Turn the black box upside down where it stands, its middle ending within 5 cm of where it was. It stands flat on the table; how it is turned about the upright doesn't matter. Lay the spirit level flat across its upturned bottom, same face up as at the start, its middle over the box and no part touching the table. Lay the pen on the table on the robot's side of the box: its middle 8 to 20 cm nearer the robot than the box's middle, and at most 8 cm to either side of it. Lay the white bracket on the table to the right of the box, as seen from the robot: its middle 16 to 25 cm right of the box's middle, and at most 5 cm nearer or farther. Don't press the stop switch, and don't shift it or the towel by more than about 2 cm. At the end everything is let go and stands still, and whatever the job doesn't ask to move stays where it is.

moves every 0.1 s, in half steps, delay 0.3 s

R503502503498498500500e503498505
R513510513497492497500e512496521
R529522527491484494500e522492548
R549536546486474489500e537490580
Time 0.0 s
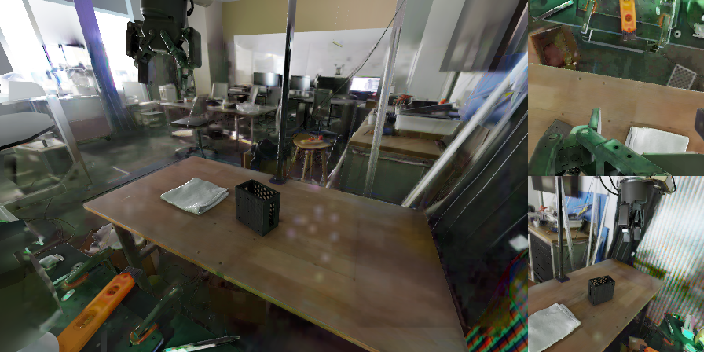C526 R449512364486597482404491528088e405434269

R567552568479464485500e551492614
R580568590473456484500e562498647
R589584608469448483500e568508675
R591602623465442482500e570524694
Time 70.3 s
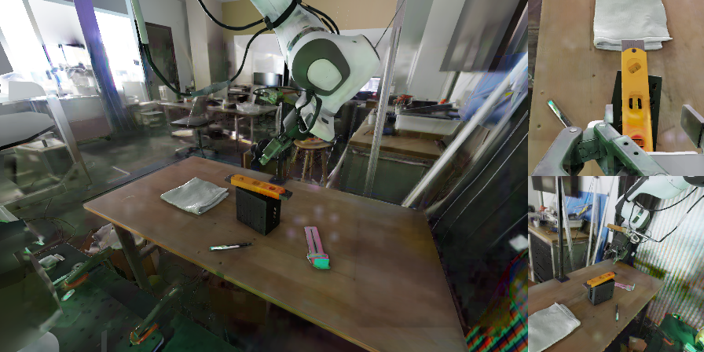C526 R503559395446579530549500587067e448452319

done
